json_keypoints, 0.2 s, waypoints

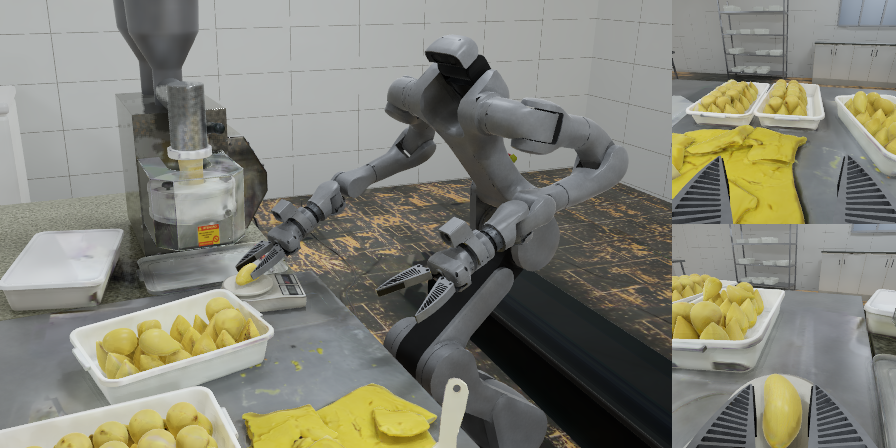R 430 -307 90, 89 18 -42, 20 -98 -1, 58. L 349 265 212, 94 1 -35, 2 -100 1, 119. Base. Camera 1142 1320 865, -49 -80 -34, -85 52 0
{"right": {"points": [323.6, -329.2, 140.5, 422.6, -268.8, 90.7, 438.3, -345.3, 90.2]}, "left": {"points": [236.6, 263.7, 254.0, 350.2, 195.7, 212.7, 347.5, 334.9, 210.7]}, "base": [0.0, 0.0, 0.000]}

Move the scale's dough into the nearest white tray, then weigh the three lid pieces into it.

{"right": {"points": [323.9, -329.0, 139.5, 422.6, -267.8, 89.6, 438.6, -346.0, 89.2]}, "left": {"points": [236.5, 263.7, 254.1, 350.1, 195.7, 212.8, 347.5, 334.9, 210.9]}, "base": [0.0, 0.0, -0.001]}
